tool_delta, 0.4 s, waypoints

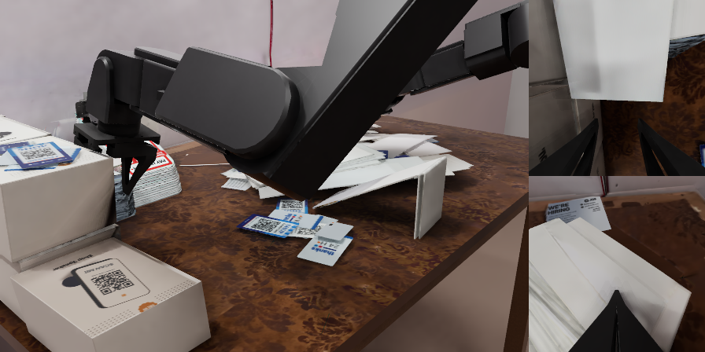R 225 323 1343, -49 66 57, 77 1 64, 0. L -224 267 715, -22 97 3, 70 14 70, 48. Camera 358, 0 33 94, 100 1 0

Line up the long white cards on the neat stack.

R496505500504499495500 L508501510500501500501
